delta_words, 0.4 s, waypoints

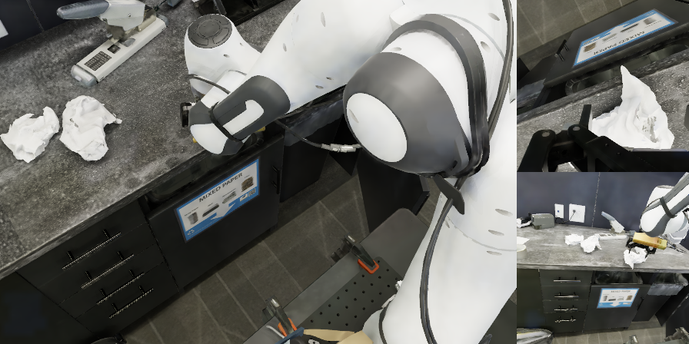R -90 830 638, -4 98 22, -98 0 -21, 88. Camera 942, 0 85 53, 100 0 0

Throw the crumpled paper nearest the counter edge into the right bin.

R left 7 down 1 tipaway 1 ccw 1
